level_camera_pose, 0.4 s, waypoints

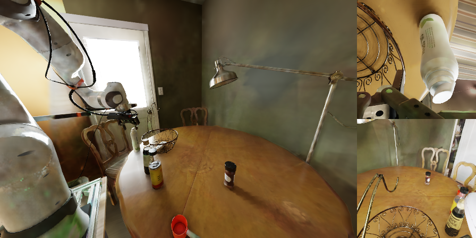R -376 262 713, 1 97 24, -100 0 5, 88. Camera 466, -2 27 96, 100 6 0
R406565428501597524400500505088

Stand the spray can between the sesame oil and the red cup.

R406575433501597525400500505088
